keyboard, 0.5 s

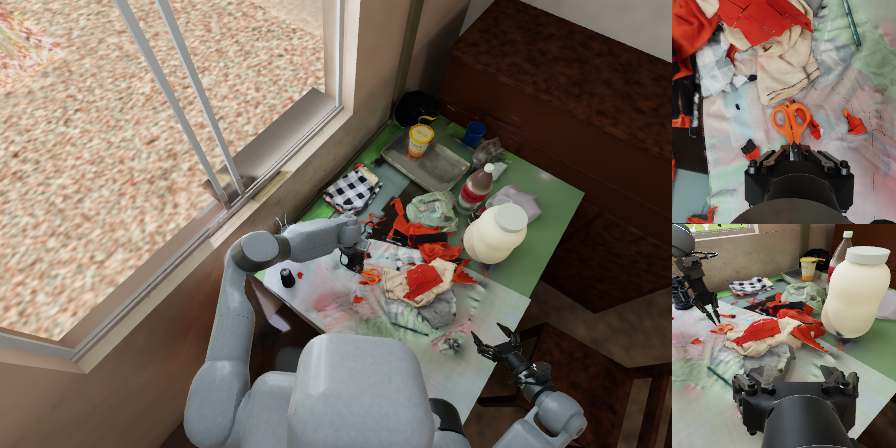R 473 1142 221, -24 59 77, 96 1 29, 89. L 103 1293 460, 26 96 -14, -46 0 -89, 16. Camera 1305, 1 89 46, 100 -1 0

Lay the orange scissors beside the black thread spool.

R> a15 f6 s2 k8 q3 j1 x52 L> a7 r27 s2 q2 x16
